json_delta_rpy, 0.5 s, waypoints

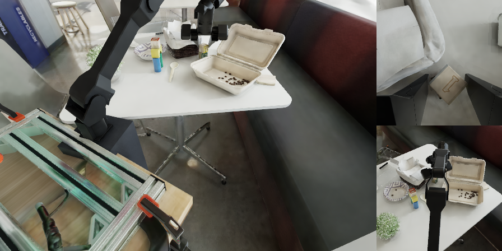R 553 -154 59, 45 13 -88, 26 -96 -1, 37. Camera -251 -346 376, 67 23 -70, 30 -95 -2

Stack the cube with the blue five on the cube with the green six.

{"arm": {"position": {"x": -3.8, "y": -1.2, "z": 4.0}, "rotation": {"roll": 0.5, "pitch": 0.4, "yaw": 0.0}, "grip": 0.64}}
